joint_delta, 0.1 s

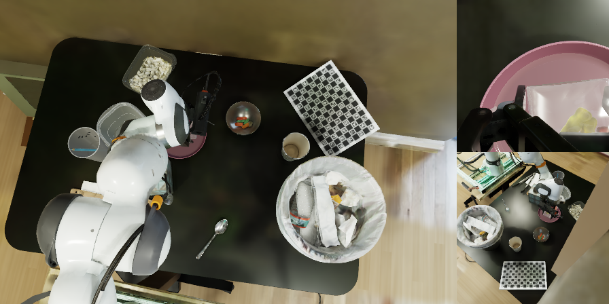R joints -7 47 6 -101 -29 145 -73, 639 -33 31, -1 -19 -98, -100 -8 2, 75. Camera 340 -230 1188, 21 5 -98, 20 -98 0

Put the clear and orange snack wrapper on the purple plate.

R495518505524499507483461
